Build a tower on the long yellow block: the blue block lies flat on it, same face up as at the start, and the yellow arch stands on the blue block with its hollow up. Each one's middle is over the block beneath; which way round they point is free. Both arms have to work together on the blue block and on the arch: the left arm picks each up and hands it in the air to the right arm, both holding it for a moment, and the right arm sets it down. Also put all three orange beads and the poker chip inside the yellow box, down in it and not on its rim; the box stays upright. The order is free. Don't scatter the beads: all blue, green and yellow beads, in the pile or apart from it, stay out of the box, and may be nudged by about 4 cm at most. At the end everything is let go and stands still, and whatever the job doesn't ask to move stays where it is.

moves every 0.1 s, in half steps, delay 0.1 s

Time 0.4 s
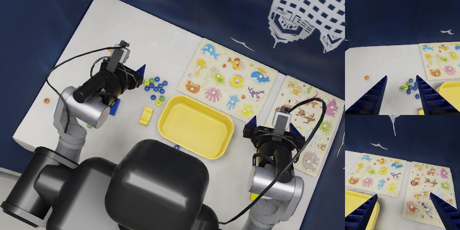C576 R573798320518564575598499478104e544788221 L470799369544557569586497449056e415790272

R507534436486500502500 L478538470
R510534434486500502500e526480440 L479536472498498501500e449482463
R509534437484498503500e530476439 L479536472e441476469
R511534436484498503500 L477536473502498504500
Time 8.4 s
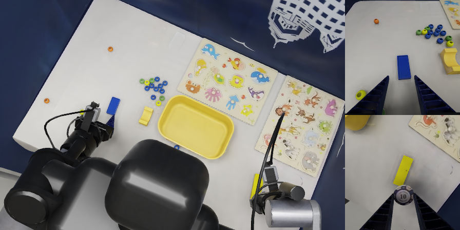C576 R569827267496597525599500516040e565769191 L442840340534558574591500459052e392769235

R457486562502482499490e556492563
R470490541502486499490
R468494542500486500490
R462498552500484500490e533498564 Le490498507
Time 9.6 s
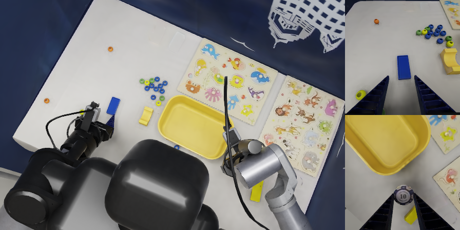C576 R547825296488597523590500544040e579768227 L442840340534558574591500459052e391769235

R453496562502480499490e503484582
R474498544502488499490
R468502542500486500490
R462506552500482500490
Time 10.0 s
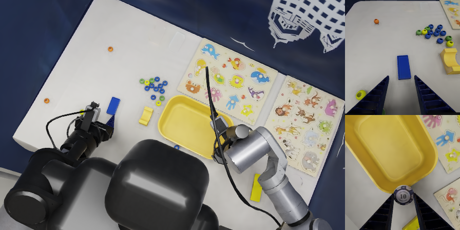C576 R540825305486597522584500554040e579767239 L442840340534558574591500459052e391769235

R453504562503480501490e486486572
R470502541502488499490e498480549
R481524530502492499490 L504508505
R478550529500492500490 L510514507502498499500
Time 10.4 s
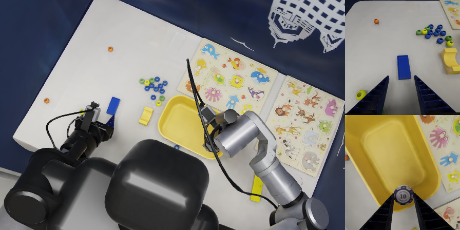C576 R533827314484596521578500562040e576765250 L443840340534558574591500459052e391769236

R477558528500492500490 L512518508
R485536520 L509512505e502508510
R495532509 L505512507e496506515
R498534505 L505514507
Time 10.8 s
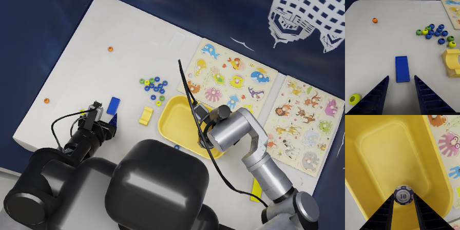C576 R529836319483596520576500565040e572768252 L444843342533557575592500460052e393772237

R497538499 L505514507
R498530501 L505510507
R498524501 L505510507
R498518501 L502508505
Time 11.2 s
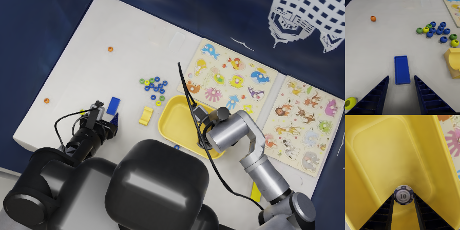C576 R529843319483596520576500565040e570770252 L445846343533557575592500460052e394773239

R498514501 L502506504
R499512503 L502504504
R497512503 L502504504
R496512502 L502504504
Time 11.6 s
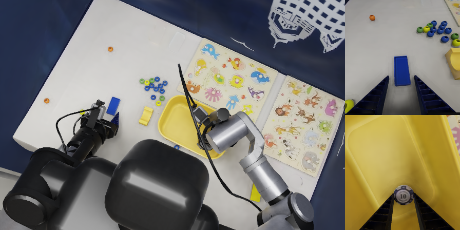C576 R529846319483597520576500565040e569771251 L445847344533557575591500460052e394774240

R498512501 L502506504
R498508501 L502502504
R498502501500500500514 L501500502500498500468
R496500502500500500513 L500500500500498500468
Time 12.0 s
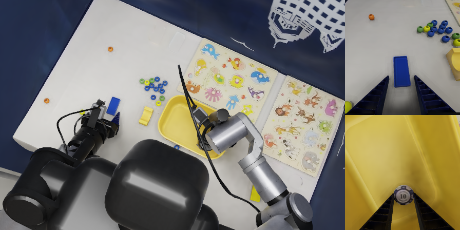C576 R529848319483597520576500565041e569771251 L446848344533557575592500460045e394775241

R497500503500500500510 L500498500499500498481e493498505
L498498501500500500491e492498506
R499498503 L501498502501500502491
L504500500499500498491
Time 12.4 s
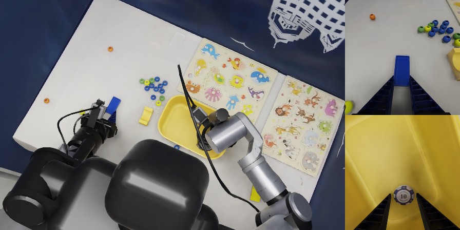C576 R529848319483597519576500565051e569771251 L445848344533557575592500460030e394774241

hold
hold
hold
hold
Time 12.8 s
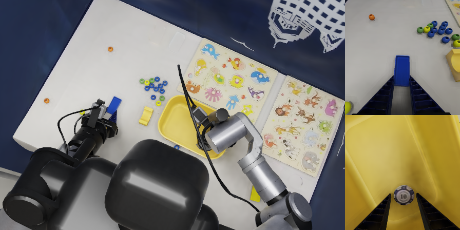C576 R529848319483597520576500565051e569771251 L446847344533557575592499460030e393774241

R499486503503496503500 L501482497500510500490
R498474501505494507500 L503464497500522500490
R500462500507492510500 L512450493501532502490
R500458500507490512500 L522446486500538500490
